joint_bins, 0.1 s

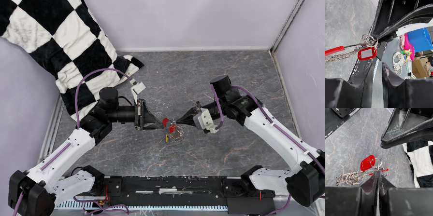R joints 32 72 62 -39 -67 -85, 178 -26 257, -27 92 -29, 70 39 60, 1. L joints -29 59 43 -3 53 -37, 168 41 261, 10 -98 -19, -59 -22 78, 12. Camera -164 9 963, 49 3 -87, 1 -100 -3

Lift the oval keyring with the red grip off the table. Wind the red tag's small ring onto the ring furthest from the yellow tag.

128 128 128 128 128 128 0 128 128 128 128 128 128 31
